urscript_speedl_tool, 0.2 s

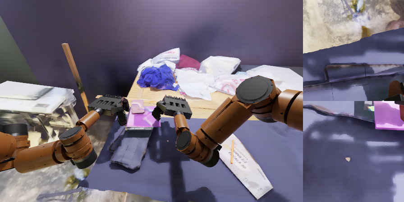R 54 521 552, -42 91 2, -59 -25 -77, 61, tips -95 -72 150, -110 -133 153, -89 -154 147, -37 -90 43, -19 -109 35. L -168 528 542, 23 97 -9, -37 17 91, 101, tips -89 63 157, -138 166 149, -117 189 141, -37 90 43, -18 109 35. Base. Camera 601, 0 60 80, 100 0 0

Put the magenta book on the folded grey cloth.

speedl(in_tool([0.000, 0.000, 0.000, 0.00, 0.00, 0.00]), a=5) # right
rq_move(152) # right
set_thumb([0.000, 0.000, 0.000]) # right
set_index([0.000, 0.000, 0.000]) # right
set_middle([0.000, 0.000, 0.000]) # right
set_ring([0.000, 0.000, 0.000]) # right
set_little([0.000, 0.000, 0.000]) # right
speedl(in_tool([0.000, 0.000, 0.000, 0.00, 0.00, 0.00]), a=5) # left
rq_move(85) # left
set_thumb([0.000, 0.000, 0.000]) # left
set_index([0.000, 0.000, 0.000]) # left
set_middle([0.000, 0.000, 0.000]) # left
set_ring([0.000, 0.000, 0.000]) # left
set_little([0.000, 0.000, 0.000]) # left
set_base([-0.051, 0.007, 0.01])
